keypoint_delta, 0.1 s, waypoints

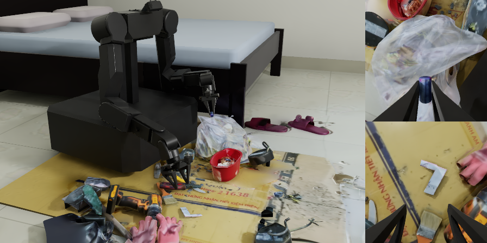R -5 792 1448, 32 89 -33, -72 0 -69, 59. L 148 678 1989, 15 92 -37, -98 19 6, 17. Camera 898, 0 34 94, 100 0 0

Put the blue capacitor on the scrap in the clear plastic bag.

R501500500502501502495500497 L533562469479512546468521538
